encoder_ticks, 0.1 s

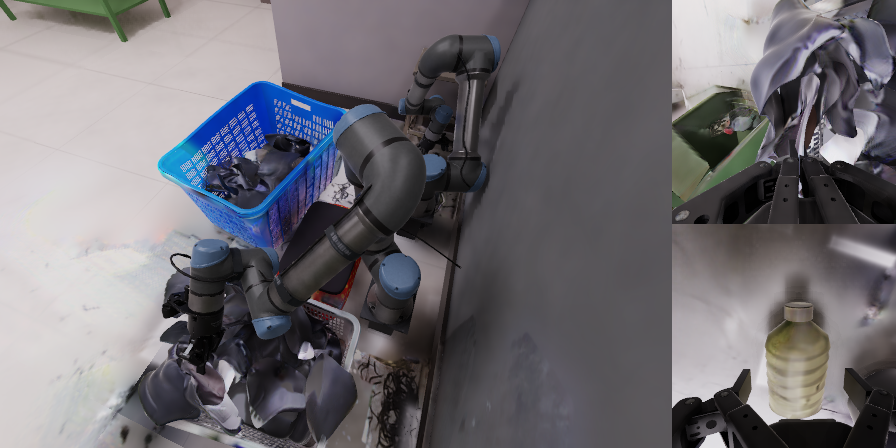R joints -161 -133 -106 149 -100 -88, 45 -633 77, 17 5 -98, -28 96 0, 87. L joints -45 -98 -122 -20 120 53, 394 625 375, -6 66 -75, -3 -75 -65, 2. Camera 41 641 1158, 20 -55 -81, -94 -35 0
211,538,845,3745,910,1043,87,1535,929,657,1821,3417,2647,2

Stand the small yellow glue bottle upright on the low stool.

211,537,845,3745,910,1043,88,1534,972,689,1748,3418,2647,0
